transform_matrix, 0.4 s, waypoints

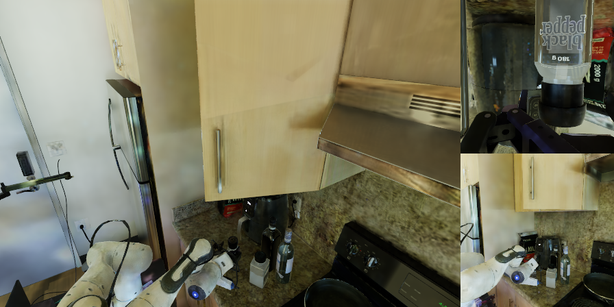R 484 -27 145, 74 62 -25, -64 77 1, 81. Camera 78 -812 1056, 41 81 -42, 89 -46 0
matrix: -0.203 -0.640 0.741 0.484 -0.152 0.768 0.622 -0.027 -0.967 0.013 -0.253 0.145; gripper: 0.081

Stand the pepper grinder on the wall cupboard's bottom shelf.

matrix: -0.181 -0.636 0.751 0.505 -0.151 0.772 0.617 -0.015 -0.972 -0.002 -0.235 0.143; gripper: 0.082
